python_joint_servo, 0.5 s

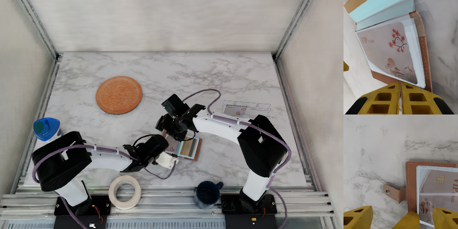R joints 46 101 66 -29 -8 67, 272 1 62, 20 39 -90, -31 -85 -43, 57. L joints -59 93 35 8 -21 72, 232 20 18, 59 -34 -73, -60 42 -68, 0. Camera -164 -6 944, 51 -2 -86, -1 -100 1
right.servo_j([0.810, 1.764, 1.148, -0.514, -0.133, 1.162])
right.gripper.move(0.057)
left.servo_j([-1.025, 1.630, 0.604, 0.148, -0.364, 1.255])
left.gripper.move(0.000)

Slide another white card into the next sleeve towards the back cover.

right.servo_j([0.796, 1.763, 1.085, -0.547, -0.163, 1.155])
left.servo_j([-1.031, 1.667, 0.602, 0.143, -0.332, 1.255])
